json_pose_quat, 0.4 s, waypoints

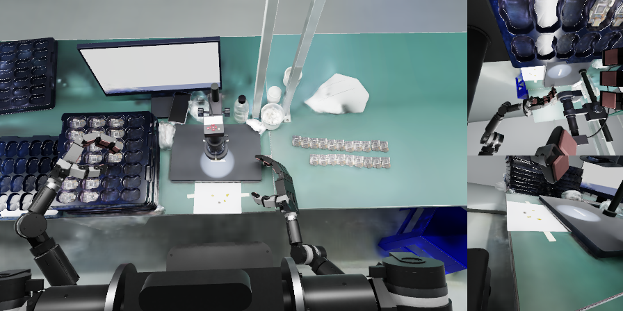R 413 -168 87, 53 75 40, 62 -2 -78, 117, tips -37 85 167, 68 209 226, 67 236 200, 66 255 168. L 459 359 331, 25 -88 40, -61 18 77, 86, tips -26 -96 161, 0 -184 190, -5 -210 167, -5 -228 136. Camera 60 -48 1466, 34 -2 -94, -4 -100 1
{"right": {"position": [0.413, -0.168, 0.087], "rotation": [0.699, -0.548, 0.021, -0.460], "gripper": 0.117, "thumb": [-0.037, 0.085, 0.167], "index": [0.068, 0.209, 0.226], "middle": [0.067, 0.236, 0.200], "ring": [0.066, 0.255, 0.168]}, "left": {"position": [0.459, 0.359, 0.331], "rotation": [0.765, 0.540, -0.078, 0.342], "gripper": 0.086, "thumb": [-0.026, -0.096, 0.161], "index": [0.000, -0.184, 0.190], "middle": [-0.005, -0.210, 0.167], "ring": [-0.005, -0.228, 0.136]}}

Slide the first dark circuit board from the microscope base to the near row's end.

{"right": {"position": [0.412, -0.179, 0.086], "rotation": [0.696, -0.553, 0.022, -0.457], "ring": [0.063, 0.256, 0.169]}, "left": {"thumb": [-0.025, -0.096, 0.161]}}
